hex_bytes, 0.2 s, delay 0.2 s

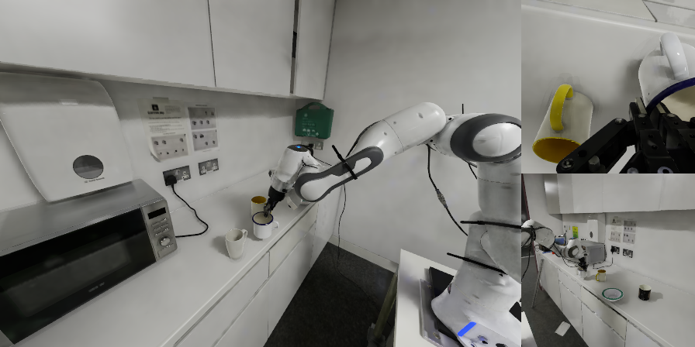R 28 444 636, -30 94 17, -47 1 -88, 10. Camera 551, 0 36 93, 100 0 0

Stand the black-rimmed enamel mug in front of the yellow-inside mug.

7FA8007FF800800800FF6
